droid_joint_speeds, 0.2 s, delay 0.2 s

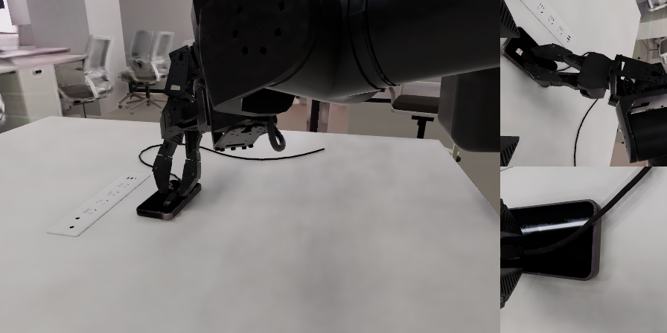R joints -66 -1 68 -59 -179 -51 -58, 537 110 37, 8 43 -90, -100 4 -7, 35. L joints -73 95 -87 -120 64 9 -34, 414 223 190, 40 -75 -53, -89 -46 -1, 99. Camera 242 768 362, 19 -91 -37, -98 -21 0

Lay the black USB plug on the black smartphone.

[0.10, 0.00, -0.32, -0.32, 0.79, -0.30, -0.58, 0.52, 0.00, 0.00, 0.00, 0.00, 0.00, 0.00, 0.00, 0.07]
